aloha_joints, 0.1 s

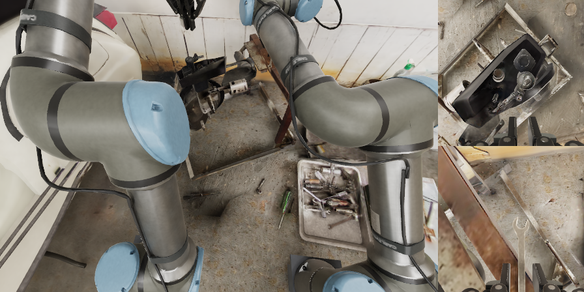R joints -70 -140 -34 -89 88 30, 844 -119 418, 13 -2 -99, -17 -98 0, 26. L joints -87 -120 -36 -113 89 201, 677 181 625, 0 0 -100, 30 95 0, 14. Camera 73 1 943, 48 11 -87, 11 -99 -6
[-1.512, -2.089, -0.633, -1.975, 1.549, 3.506, 0.16, -1.215, -2.450, -0.599, -1.561, 1.528, 0.529, 0.29]

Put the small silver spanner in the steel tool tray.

[-1.512, -2.089, -0.633, -1.975, 1.549, 3.506, 0.16, -1.215, -2.449, -0.608, -1.553, 1.528, 0.529, 0.30]
